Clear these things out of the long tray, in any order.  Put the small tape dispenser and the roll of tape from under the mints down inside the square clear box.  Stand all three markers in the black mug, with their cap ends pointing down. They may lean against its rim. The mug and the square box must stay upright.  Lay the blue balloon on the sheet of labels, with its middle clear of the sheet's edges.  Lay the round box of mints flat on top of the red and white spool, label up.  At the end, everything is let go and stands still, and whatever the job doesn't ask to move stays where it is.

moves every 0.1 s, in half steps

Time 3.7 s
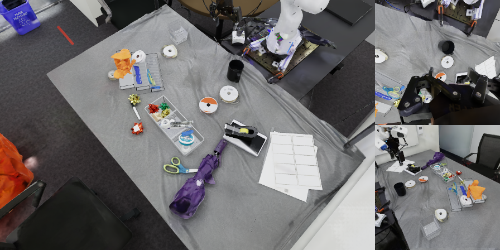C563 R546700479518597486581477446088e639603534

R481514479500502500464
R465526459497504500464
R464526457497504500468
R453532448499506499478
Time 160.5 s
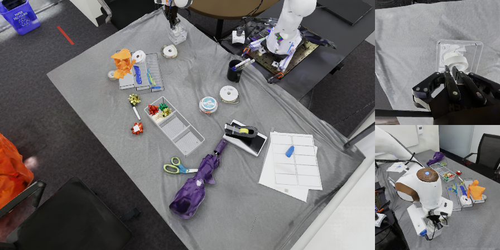C563 R479760547499600500559501420015e574628526

hold
hold
hold
hold
hold
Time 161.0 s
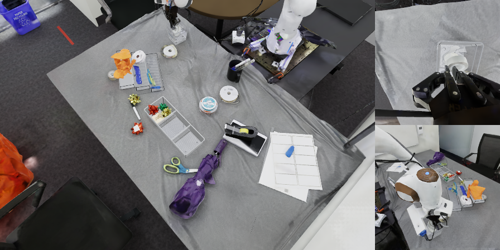C563 R479760548499600501559501419015e573629526

R499500499499500499514
R499500499499500499511
R499500499499500499511
hold
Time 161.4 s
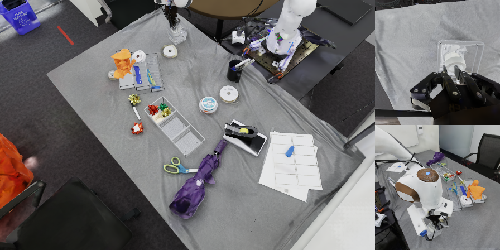C563 R478760548499600501559501419026e573629526

hold
R503500497
hold
hold
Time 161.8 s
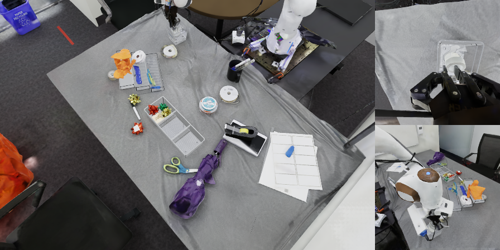C563 R478760548500600500559501419026e573629526

hold
hold
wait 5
R501478499
R501456499
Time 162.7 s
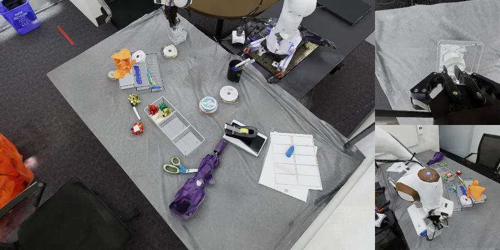C563 R478760548500600500559500419026e574628526

R500420500500500500540
R503386500500500503540
R504362502501500501540
R508352503501500501540
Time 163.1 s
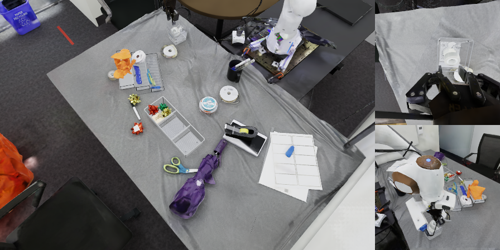C563 R477746547500600499559499419053e578624525

R513366505503500500540
R513384505503500500531
R513426505503500500521
R511460506503500500512
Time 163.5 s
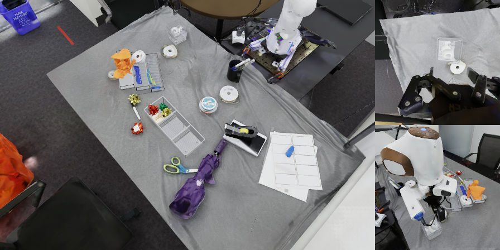C563 R477730547499600498559499420087e584618525

R510484508
R510496508
R508496509
R507496507
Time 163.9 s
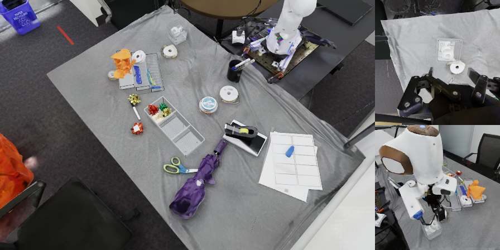C563 R478729547500600499559499420088e585618525

R507496505
R507496502
R506496497
R506496497
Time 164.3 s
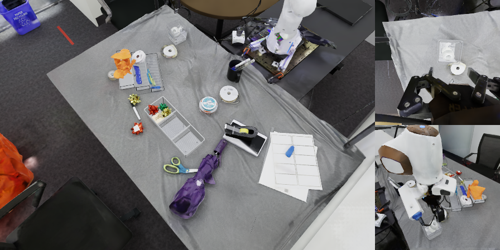C563 R478729548500600500559500419088e585618525

R504496496
R503498497
hold
hold
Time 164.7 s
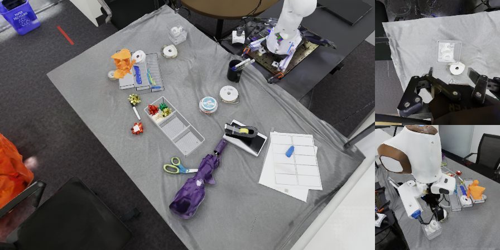C563 R479729548500600500559500419088e586617524

hold
R496502501
R496500501
R496500501
R496500501
R496502501
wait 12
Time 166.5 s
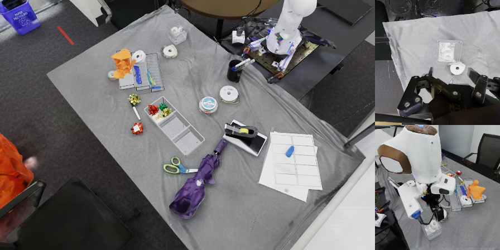C563 R479729548500600500559500419088e586617524

hold
hold
hold
hold
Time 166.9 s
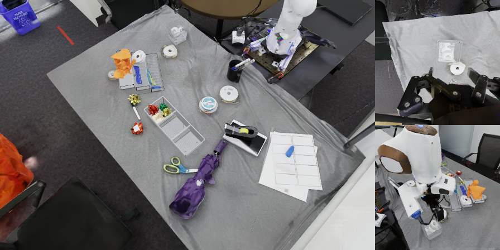C563 R479729548500600500559500419088e586617524

done
